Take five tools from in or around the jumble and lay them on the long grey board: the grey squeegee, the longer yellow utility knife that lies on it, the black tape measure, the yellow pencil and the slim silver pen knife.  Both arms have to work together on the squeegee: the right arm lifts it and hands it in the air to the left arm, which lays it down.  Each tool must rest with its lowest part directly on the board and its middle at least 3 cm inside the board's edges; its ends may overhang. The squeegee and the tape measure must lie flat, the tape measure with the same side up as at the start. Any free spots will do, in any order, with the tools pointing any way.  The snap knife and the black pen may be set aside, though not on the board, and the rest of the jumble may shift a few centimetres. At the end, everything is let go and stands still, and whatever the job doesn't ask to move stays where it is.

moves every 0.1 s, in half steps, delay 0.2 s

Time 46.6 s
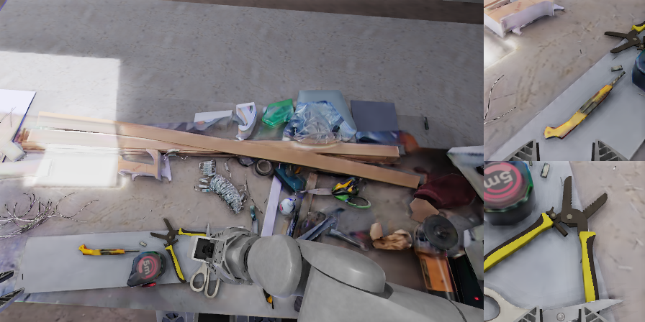C568 R490655252457590508518500598025e592564206 L389640234546573550573500431038e364559111

R564502500500506500500e542512457
R577506498498506502500
R549504498
R549506496498504502505
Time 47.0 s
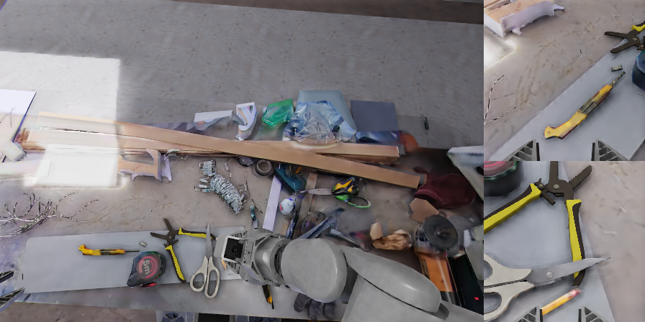C568 R501655253457590510521499598025e600565198 L389640234546573550573500431038e364559111

R563502498500506500505
R574502501500508500500
R546502500
R546502500500504502500
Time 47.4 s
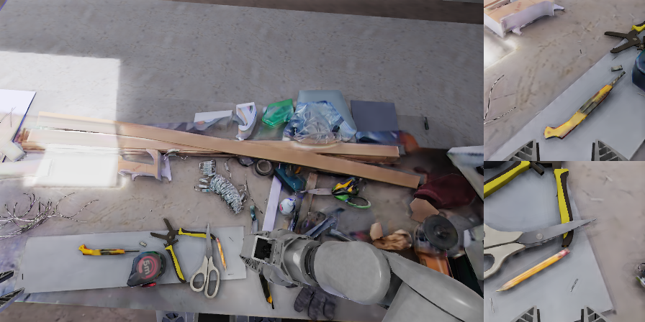C568 R513655253457589511524499597029e607565190 L389640234546573550573500431038e364559111

R561502498500504502500
R575502499500506502500
R546500500
R547502498500506502500
